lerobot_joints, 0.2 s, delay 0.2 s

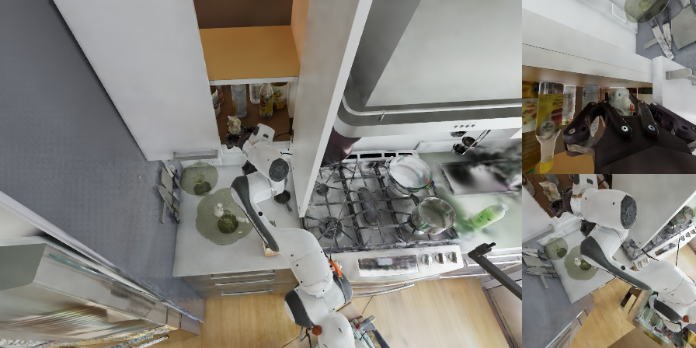R joints -2 26 -1 -52 9 147 -9, 861 -37 587, 92 1 -38, -2 100 -1, 48. Camera 170 222 1407, 48 -26 -84, -48 -88 0
{"j1.pos": -2.5, "j2.pos": 26.0, "j3.pos": -1.4, "j4.pos": -52.4, "j5.pos": 8.9, "j6.pos": 146.7, "j7.pos": -9.4, "grip.pos": 56}

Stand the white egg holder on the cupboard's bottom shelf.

{"j1.pos": -3.4, "j2.pos": 32.2, "j3.pos": -0.5, "j4.pos": -43.0, "j5.pos": 10.1, "j6.pos": 142.9, "j7.pos": -10.3, "grip.pos": 9}
